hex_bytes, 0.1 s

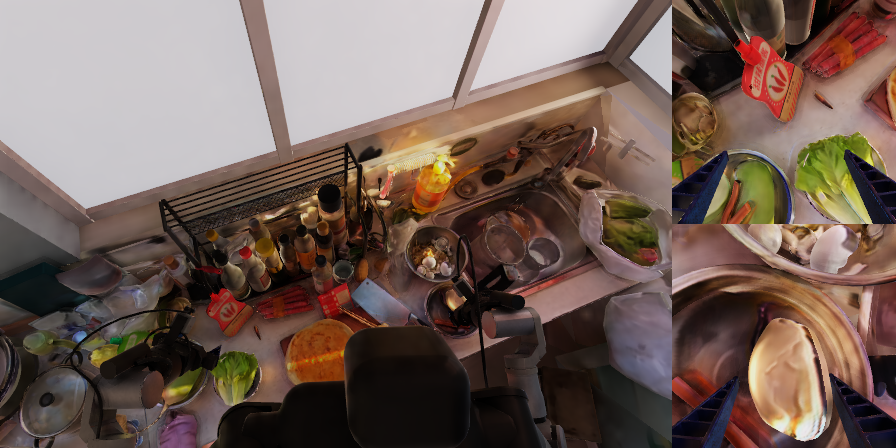R 373 1161 314, -18 88 45, 82 -11 56, 77. L -372 1000 177, 17 84 52, 94 2 -35, 103. Camera 1202, -1 89 46, 100 2 0

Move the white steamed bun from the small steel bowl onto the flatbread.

7FA800809800800800446800800800800800800000
